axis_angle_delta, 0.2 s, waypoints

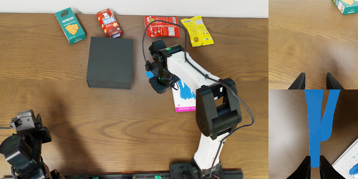R 329 -164 53, -11 -5 -99, 44 -90 -1, 11. L 234 311 141, 88 10 -46, 12 -99 1, 25. Camera 31 45 924, 33 -10 -94, -11 -99 7

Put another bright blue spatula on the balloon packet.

right position: 1.7 0.6 3.8; rotation: 0.36 -0.93 0.00 5.7; gripper: 0.0
left position: 0.0 0.0 0.0; rotation: -0.63 0.06 -0.78 0.1; gripper: 2.5
